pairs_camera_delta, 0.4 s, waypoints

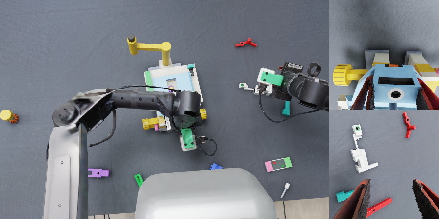R 361 -99 905, 0 -29 96, 24 -93 -28, 44. L 55 47 927, 0 24 97, -98 18 -5, 42. Camera 1035, 0 -26 -97

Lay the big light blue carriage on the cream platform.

R: position x=+0 y=+0 z=+1 rotation rx=+0.1 ry=+0.0 rz=+0.2 grip=+1 | L: position x=+0 y=+1 z=+4 rotation rx=-0.5 ry=+0.5 rz=-0.1 grip=-42
